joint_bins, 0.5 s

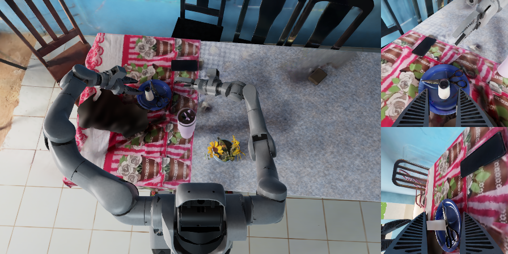R joints -10 -13 -18 -56 88 -61 -9, 678 61 127, 40 79 -47, 2 -52 -86, 75. L joints -50 60 127 -64 -65 2 -56, 630 289 161, 28 -58 -76, -90 -43 0, 61. Camera -34 36 1328, 35 -2 -94, -1 -100 1

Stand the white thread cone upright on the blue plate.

done
